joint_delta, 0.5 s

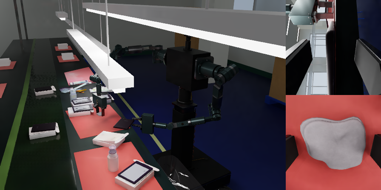R joints -4 69 133 50 -57 51 10, 627 -354 14, 0 0 -100, 17 -99 0, 77. L joints -66 -111 128 -78 50 -18 72, 455 -93 4, 68 -73 0, -1 -1 -100, 45. Torso joints 25. Base. Camera 1287 1515 883, -46 -82 -34, -87 49 0

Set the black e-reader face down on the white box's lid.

R499500501495500498493477 L482495511516439510557455 B500500500
